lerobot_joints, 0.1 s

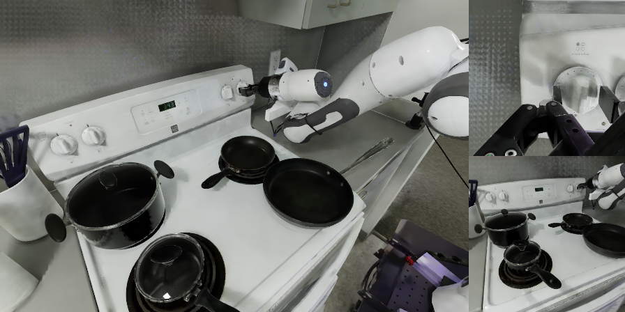R joints 13 35 -27 -101 -16 205 26, 851 -82 219, 93 -12 -36, 13 99 0, 45. Camera 287 548 589, 54 -54 -64, -71 -71 0
{"j1.pos": 12.9, "j2.pos": 35.1, "j3.pos": -26.5, "j4.pos": -100.6, "j5.pos": -16.2, "j6.pos": 204.9, "j7.pos": 26.2, "grip.pos": 51}

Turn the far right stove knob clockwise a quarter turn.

{"j1.pos": 13.1, "j2.pos": 34.7, "j3.pos": -26.7, "j4.pos": -101.2, "j5.pos": -16.1, "j6.pos": 204.9, "j7.pos": 26.0, "grip.pos": 47}
